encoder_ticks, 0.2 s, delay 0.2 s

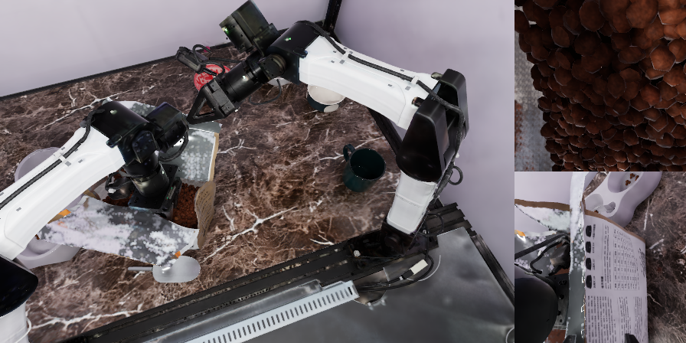R joints 36 105 96 -42 -47 9, 321 -47 260, -4 85 -52, 65 -38 -66, 31. L joints -55 124 117 -89 12 -115, 199 60 139, -25 -4 -97, 85 -49 -20, 27. Camera -72 -34 790, 41 -15 -90, -32 -95 1
2452,3237,3141,1574,1509,2146,31,1426,3459,3378,1033,2190,743,27

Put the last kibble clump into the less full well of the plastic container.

2452,3237,3141,1574,1509,2146,31,1437,3464,3377,1013,2227,789,21
